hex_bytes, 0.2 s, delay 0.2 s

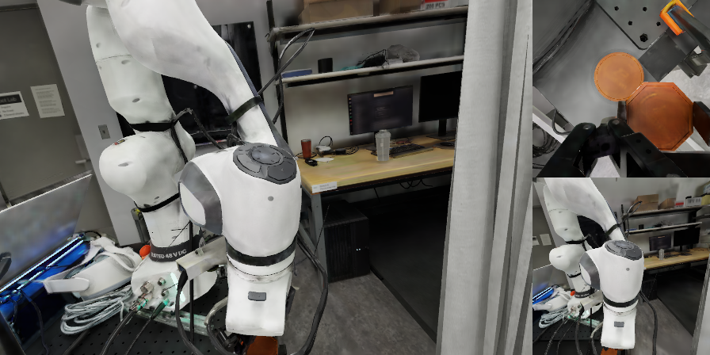R -70 389 339, -18 96 21, 75 -1 67, 62. Camera 478, -4 29 96, 99 14 0

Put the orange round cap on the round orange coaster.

82F7A88907FF7FE81ABE0
